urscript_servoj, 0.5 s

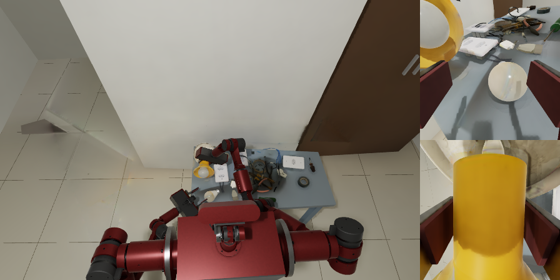R joints 145 -124 -74 -51 -13 87 21, 553 69 108, 21 39 -90, -11 -90 -42, 52. L joints -63 -87 132 -131 -9 39 36, 361 98 88, 60 -74 -30, -80 -57 -17, 70. Camera -166 41 1382, 56 -1 -83, -5 -100 -3
servoj([2.5254, -2.1616, -1.2901, -0.8834, -0.2246, 1.5100, 0.3650]) # right
rq_move(111) # right
servoj([-1.0980, -1.5232, 2.3118, -2.2783, -0.1573, 0.6740, 0.6321]) # left
rq_move(62) # left

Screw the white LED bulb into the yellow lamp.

servoj([2.5012, -2.1068, -1.2674, -0.7183, -0.0847, 1.3496, 0.1203]) # right
rq_move(228) # right
servoj([-1.0465, -1.5503, 2.2923, -2.1902, -0.2044, 0.6047, 0.5579]) # left
rq_move(64) # left
